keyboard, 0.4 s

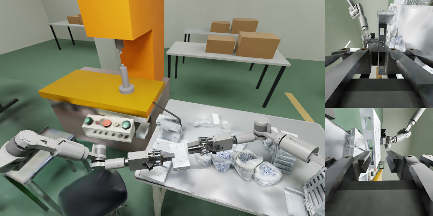R 139 633 491, -98 20 -8, -20 -98 -2, 36. L 43 646 452, 99 0 14, 0 100 -1, 2. Base. Camera 828, 0 61 79, 100 0 0

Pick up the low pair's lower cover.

R> d78 f28 s16 k1 e20 j7 z4 L> a9 r1 w6 k4 q13 l2 x2 B 0 0 0.1
